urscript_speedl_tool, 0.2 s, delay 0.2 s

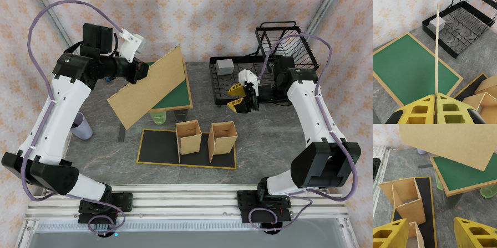R 153 567 421, -90 42 12, 13 1 99, 46. L -130 490 488, 58 60 56, 76 -13 -64, 2. Camera 854, 0 87 49, 100 0 0

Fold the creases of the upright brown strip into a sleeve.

speedl(in_tool([0.019, -0.001, -0.009, -0.11, 0.14, 0.09]), a=5) # right
rq_move(117) # right
speedl(in_tool([0.001, 0.108, 0.000, -0.57, -0.02, 0.44]), a=5) # left
rq_move(255) # left
